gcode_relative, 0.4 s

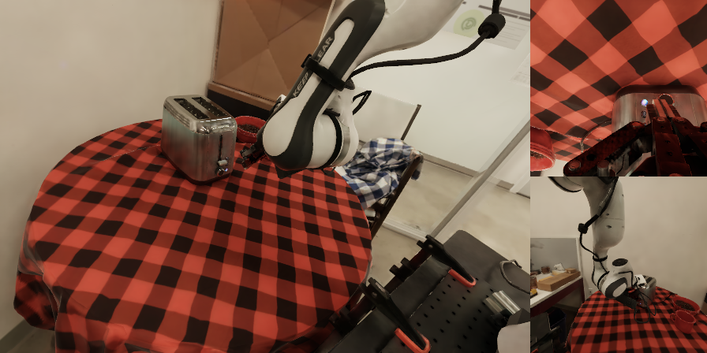R 624 24 110, 49 5 -87, -11 99 0, 0. Camera 177 411 487, 57 -60 -56, -59 -77 23

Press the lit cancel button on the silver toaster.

G91 G1 X26.3 Y0.4 Z-38.5 A0.4 B-1.7 C-0.1 S0.4
